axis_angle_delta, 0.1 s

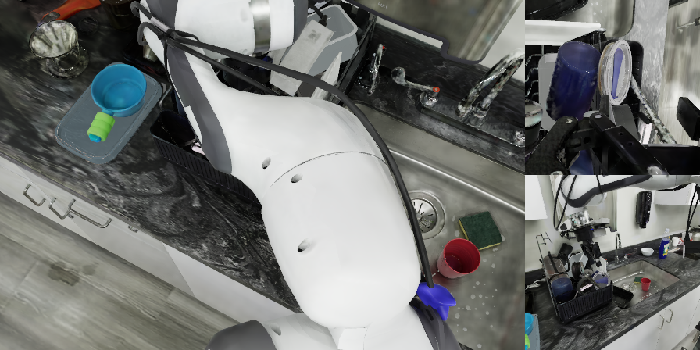R 600 246 262, -28 -12 -95, -96 14 26, 62. Camera 220 101 1000, 38 12 -92, 32 -95 0

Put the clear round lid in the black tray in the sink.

position: 1.9 0.3 -1.2; rotation: 0.86 0.30 -0.42 2.6; gripper: 6.2
